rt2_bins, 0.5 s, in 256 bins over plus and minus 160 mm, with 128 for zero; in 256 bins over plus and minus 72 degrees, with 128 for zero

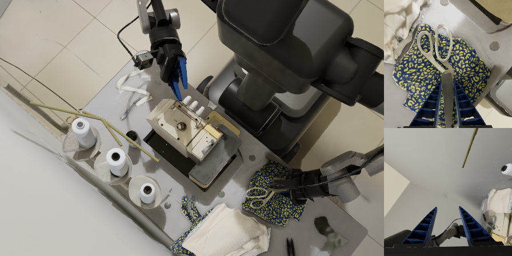R 263 -108 401, 54 80 26, 44 -1 -90, 50. L 219 311 32, 29 -32 -90, -73 -68 0, 25. Camera 533 153 1410, -20 -17 -97, -64 77 0

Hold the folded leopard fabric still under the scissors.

0 128 128 128 128 128 128 128 128 128 126 128 128 128 153
